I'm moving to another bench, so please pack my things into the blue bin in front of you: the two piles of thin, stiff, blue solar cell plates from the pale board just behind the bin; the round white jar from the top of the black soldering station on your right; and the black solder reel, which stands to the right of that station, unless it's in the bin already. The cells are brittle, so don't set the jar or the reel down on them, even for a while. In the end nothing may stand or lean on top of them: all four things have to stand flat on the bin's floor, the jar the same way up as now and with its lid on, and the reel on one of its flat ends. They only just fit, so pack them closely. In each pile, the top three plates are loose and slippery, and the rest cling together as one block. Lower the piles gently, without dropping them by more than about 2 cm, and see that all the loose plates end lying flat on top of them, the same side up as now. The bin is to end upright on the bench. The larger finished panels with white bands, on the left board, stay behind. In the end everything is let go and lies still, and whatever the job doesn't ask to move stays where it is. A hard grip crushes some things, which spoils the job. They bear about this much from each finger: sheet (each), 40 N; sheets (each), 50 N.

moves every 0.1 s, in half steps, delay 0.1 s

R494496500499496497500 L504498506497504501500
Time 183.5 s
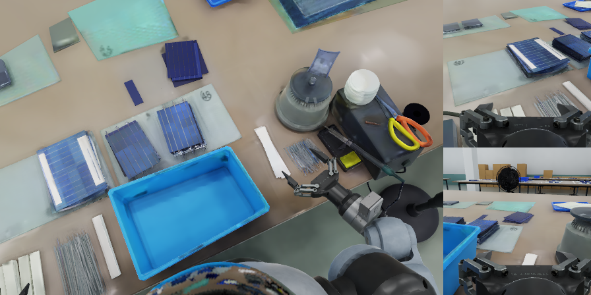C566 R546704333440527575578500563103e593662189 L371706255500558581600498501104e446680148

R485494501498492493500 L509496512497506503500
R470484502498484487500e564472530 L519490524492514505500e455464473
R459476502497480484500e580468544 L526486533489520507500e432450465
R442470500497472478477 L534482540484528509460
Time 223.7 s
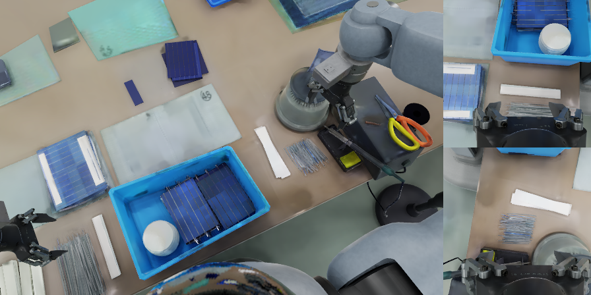C566 R566685353502600494443506582098e616578291 L405691278526595516550501413080e385563195

R620498563503518499500
R623498560503516499500
R625500554501516498500
R625500554501516498500e491500512
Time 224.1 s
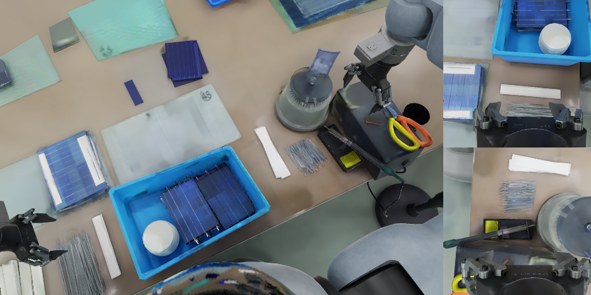C566 R590685365502600495452506588098e618580290 L405691278526595516550501413080e385563195

R630504547501514498500e489498517
R637504546503514499500
R636514530504512499500
R638522514504508499500e511528506
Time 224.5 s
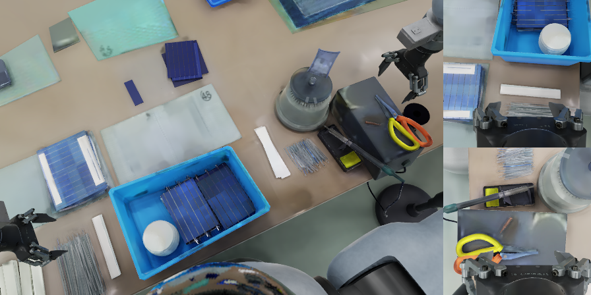C566 R615687373501600495459505591098e618582292 L405691278526595516550501413080e385563195

R628528498504502501500e517530495
R627532485504500499500
R595542484504500499500
R566544488504498501500
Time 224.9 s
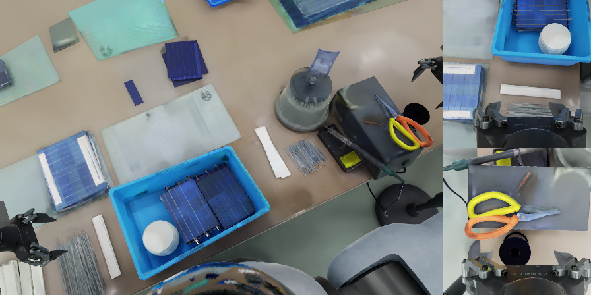C566 R640694372501600498460502591098e622590291 L405691278526595516550501413080e385563195

R536540494
R519538494
R506518500e508518495
R504504499e507512492
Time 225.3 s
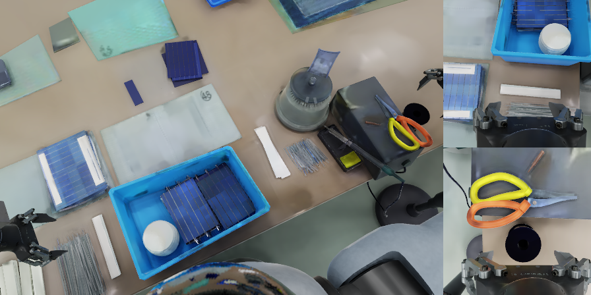C566 R646702371500600499459501591098e624595290 L405691278526595516550501413080e385563195

R501496503
R501494503
hold
hold
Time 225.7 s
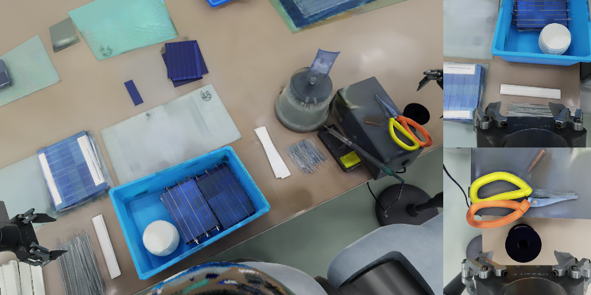C566 R646702371500600499459500591098e624597290 L405691278526595516550501413080e385563195

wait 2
R499512502
R497526501
R496554499
R498574499
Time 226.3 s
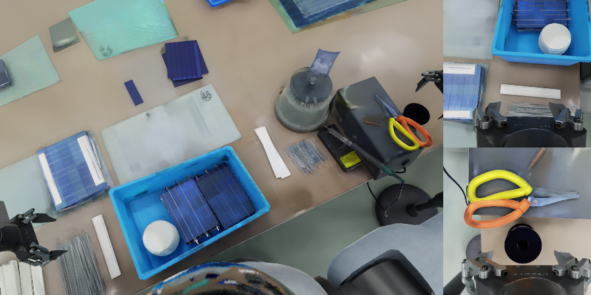C566 R646705372500600500459500591098e624598291 L405691278526595516550501413080e385563195

R499572496e496528518
R502560494e494522517
R501544498
R503532497
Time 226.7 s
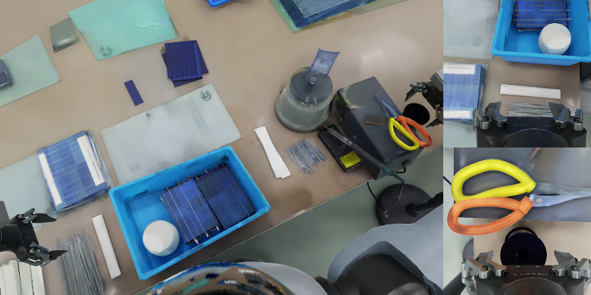C566 R646719371500600499459501591098e623603295 L405691278526595516550501413080e385563195

R502514501500500500463
R500504500500500500463
R499498504502500501473
R500500500500500500485
